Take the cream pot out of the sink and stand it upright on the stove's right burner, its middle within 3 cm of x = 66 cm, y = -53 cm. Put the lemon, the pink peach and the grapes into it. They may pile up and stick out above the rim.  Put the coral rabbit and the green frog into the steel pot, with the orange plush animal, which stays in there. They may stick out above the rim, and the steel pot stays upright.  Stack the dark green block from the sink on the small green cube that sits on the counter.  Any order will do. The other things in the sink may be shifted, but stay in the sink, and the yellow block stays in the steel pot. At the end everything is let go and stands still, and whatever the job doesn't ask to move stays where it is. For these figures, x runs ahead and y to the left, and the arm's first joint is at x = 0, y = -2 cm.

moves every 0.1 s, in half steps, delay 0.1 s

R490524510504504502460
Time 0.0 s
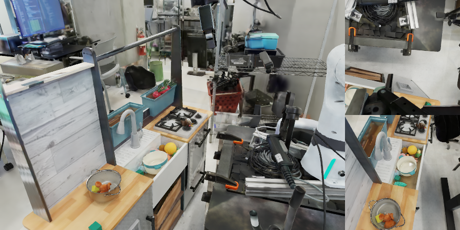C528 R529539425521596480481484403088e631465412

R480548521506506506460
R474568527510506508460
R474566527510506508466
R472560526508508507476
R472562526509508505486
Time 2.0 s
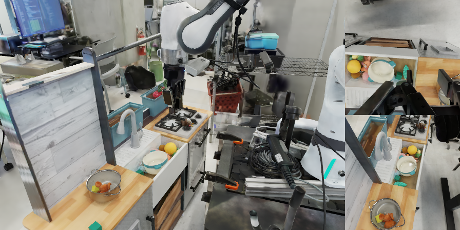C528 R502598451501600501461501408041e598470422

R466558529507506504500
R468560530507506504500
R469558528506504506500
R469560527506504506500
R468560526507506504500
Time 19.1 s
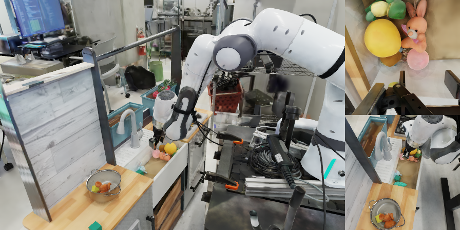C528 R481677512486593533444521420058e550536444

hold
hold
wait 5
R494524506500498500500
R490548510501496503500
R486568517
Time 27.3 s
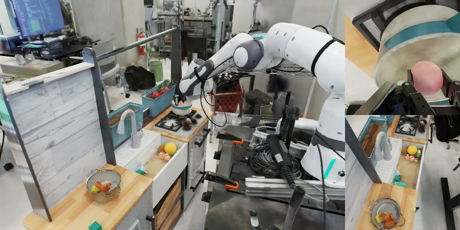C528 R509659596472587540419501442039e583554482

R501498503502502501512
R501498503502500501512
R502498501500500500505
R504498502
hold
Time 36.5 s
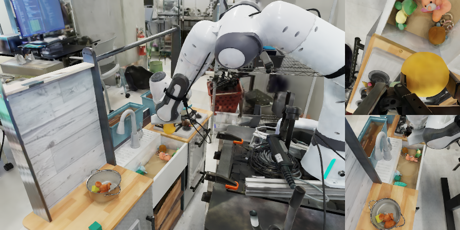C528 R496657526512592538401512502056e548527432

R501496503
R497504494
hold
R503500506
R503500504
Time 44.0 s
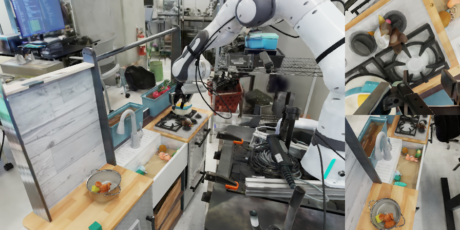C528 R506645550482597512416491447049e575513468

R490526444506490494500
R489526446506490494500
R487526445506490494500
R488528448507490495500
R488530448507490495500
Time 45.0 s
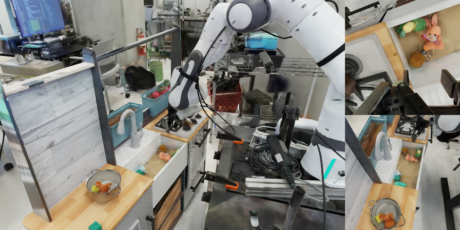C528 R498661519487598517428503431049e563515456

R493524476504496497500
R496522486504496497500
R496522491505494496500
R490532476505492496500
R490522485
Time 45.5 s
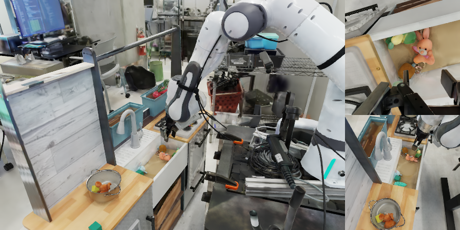C528 R496668510489597520433507426049e558519451

R497514501503498499500
R497514505
R496520498501498498500
R495520497
R496514500501498498500
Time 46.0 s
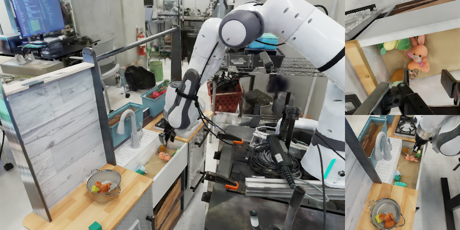C528 R495673508489597520435509425049e556523449

R495514502
R496514500
R497512501503500499500
R498506504
R499502506
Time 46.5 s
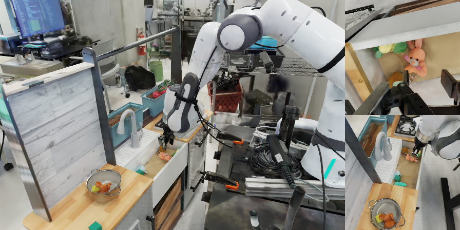C528 R494675506490597521436509424049e554526449

R499500506
R501500507
hold
hold
hold
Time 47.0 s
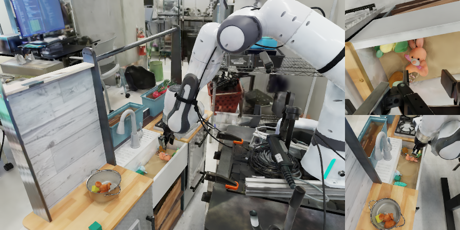C528 R494676507490597521436510424049e554527448

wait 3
R495526504
R492552507498498499500
R489572512
R489568517
R490552515
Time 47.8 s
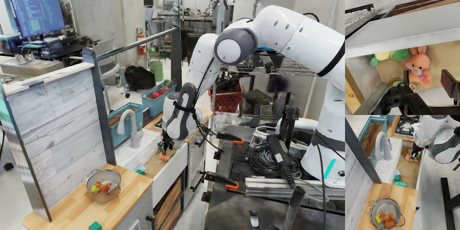C528 R493686509491597521436510424049e553536450

R491544509
R493534505
R494530506
R497516505498500499460
R496504503498500499460
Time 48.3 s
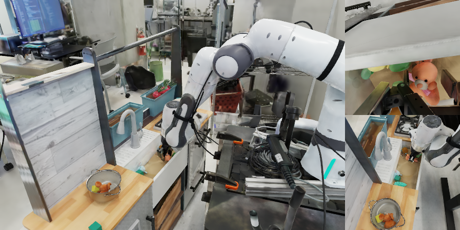C528 R492696511491597521436510424048e553547452

R497496501499500502460
R500498500499500502465
R503500499499500502475
R501498498500500500478
R499498497500500500478
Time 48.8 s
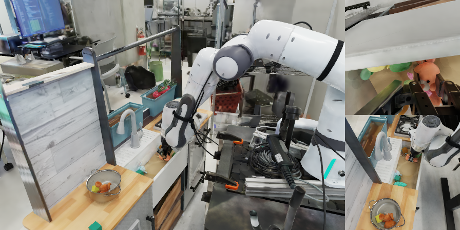C528 R492696511490597520436510424023e553548452

R501498498500500500478
R502500501
hold
hold
hold
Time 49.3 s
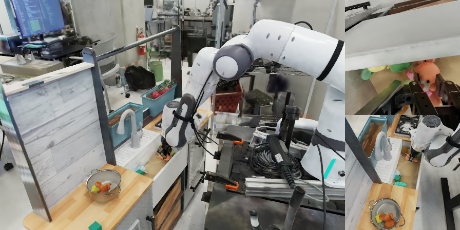C528 R492696511490597520436510424023e553546452

R495480497
R489462494
R487438491
R489430487
R485418482491512500490
R480410473482524499490
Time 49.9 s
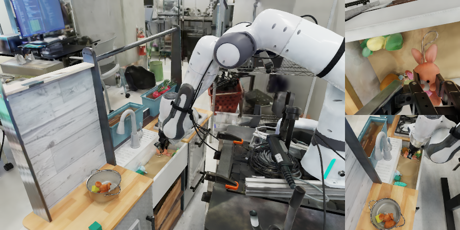C528 R488683509490597520435509425023e553536450

R474418468479524497490
R475434463480522498490
R486474476490512501490
R497496494
R505508503
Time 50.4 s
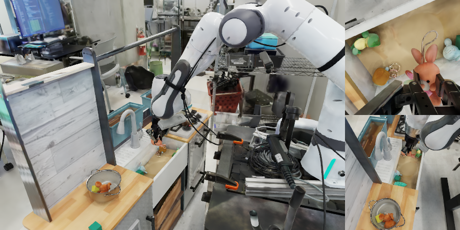C528 R482667502492599508423499436023e555523449

hold
hold
hold
hold
hold
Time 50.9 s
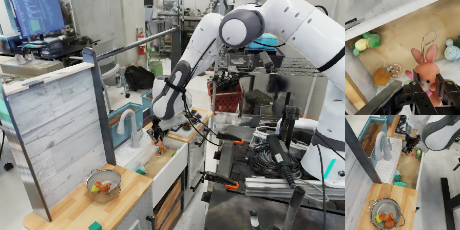C528 R483668503492599508423499436023e555523449

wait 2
R490480485494508499490
R481460469489514499490
R470444454487516500490
R473446453487518500490
R476458453484520500490
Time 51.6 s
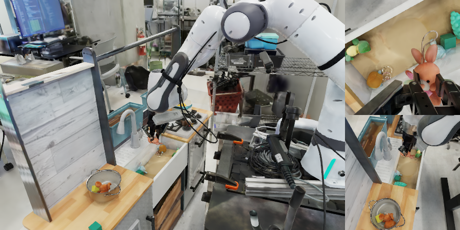C528 R478660496493600502417495444023e556519447

R474458452484520500490
R469460449486518501490
R470464447487520500490
R468468446485520499490
R466468445485520499490
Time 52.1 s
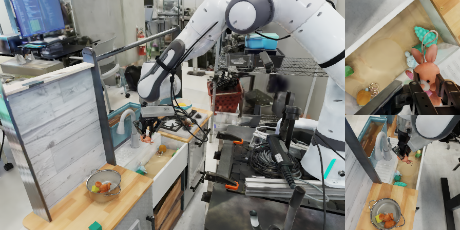C528 R471651483492599489409488461023e557513444

R466472445484520500490
R466478441486520501490
R466484441486520501490
R465484442487518500490
R465488440485518499490
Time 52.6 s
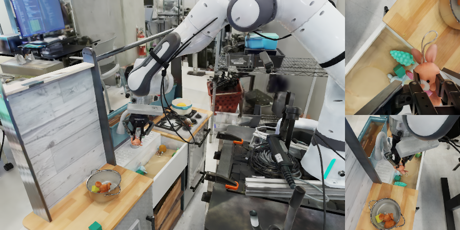C528 R461645468488597478403484480023e556512441

R464494441485520499490
R464500441487518500490
R464502441490514501490
R462502440490514501490
R461504442488516500490
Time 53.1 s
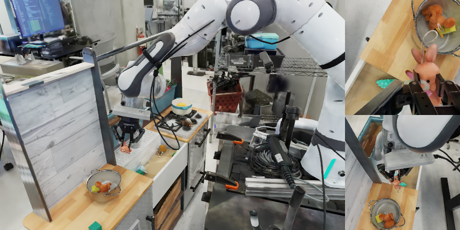C528 R452643452484593468402482497023e554515438

R461510442488518500490
R461512442488518500490
R462518445487520500490
R461524447484522500490
R467538461486518501490
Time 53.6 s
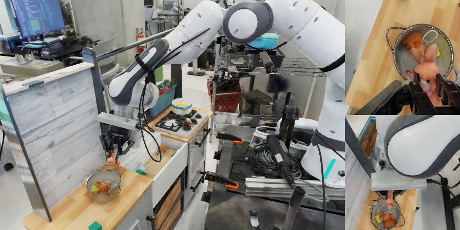C528 R443646437478589460403484516023e550521435

R473542469490514501490
R482532483496508500490
R488526493
R493526501
R498532504
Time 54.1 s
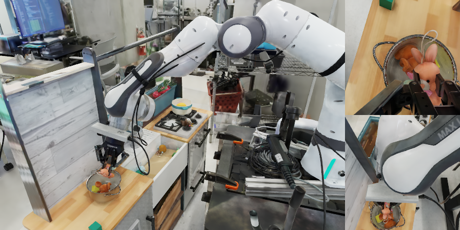C528 R438655431474586456404484525023e548530435

R496524503
R496512503
R497510501
R499514502
R499516502
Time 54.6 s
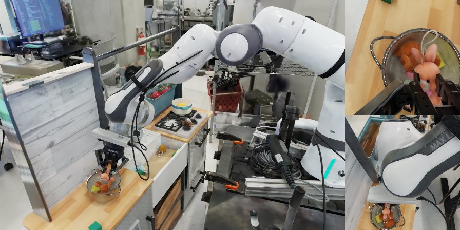C528 R437660432474586456404484525023e547535435

R497516501
R497512501
R497506501500500500521
R500502500500500500521
R502500501500500500521
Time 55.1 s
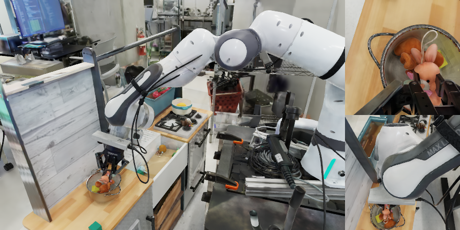C528 R437663432474586456404484525027e547538435

R502500501500500500512
hold
hold
hold
hold
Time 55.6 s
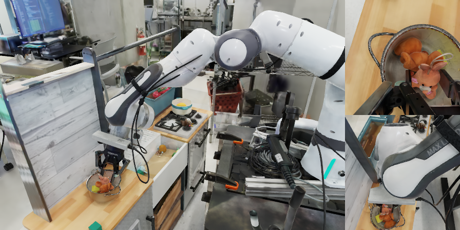C528 R437663432474586456404484525044e547538435

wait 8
R502476508
R505452516
R509438521504490502500
R514448519506480506500
R516466520509472509500
R519474524510468510500
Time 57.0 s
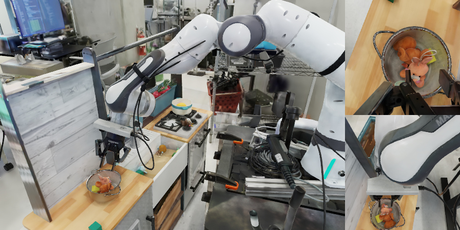C528 R438652436475587457403480515044e549529437

R523482529510466510508
R526490532510466510508
R531502535509468512506
R533508539509468512500
R536514538509466512500
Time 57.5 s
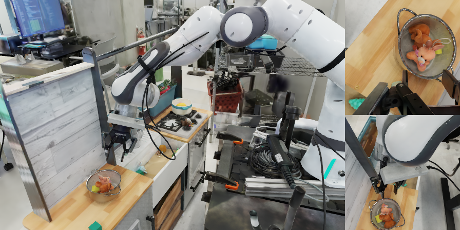C528 R445649445479589459406470483052e552524441

R534518537510466510500
R531520535510466510500
R530522537511466513500
R531526540509468512500
R532530541509468512500
